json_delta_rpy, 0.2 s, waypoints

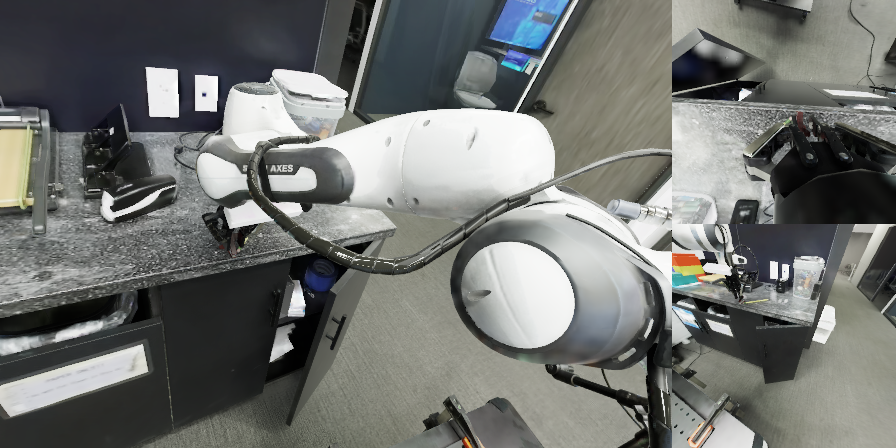R 764 243 46, 8 3 -100, -22 97 1, 29. Camera 194 363 572, 69 -43 -59, -36 -90 23

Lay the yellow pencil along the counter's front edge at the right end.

{"arm": {"position": {"x": -2.0, "y": -10.6, "z": 36.7}, "rotation": {"roll": 0.2, "pitch": -2.2, "yaw": -7.9}}}
